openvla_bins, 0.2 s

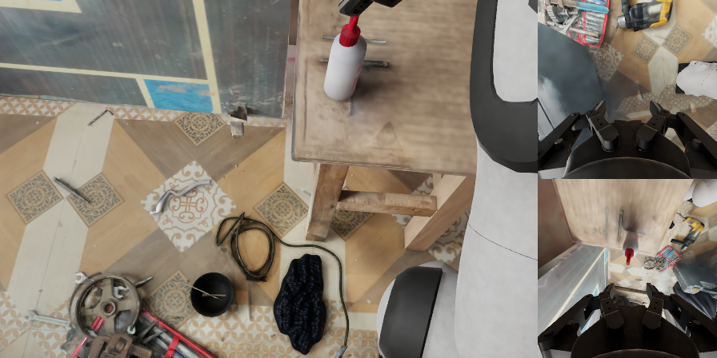R 82 -211 444, -49 32 81, 10 95 -31, 62. L -129 680 501, -4 41 91, 96 26 -7, 85. Camera 1057, 0 -40 -92

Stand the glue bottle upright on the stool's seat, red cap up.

done
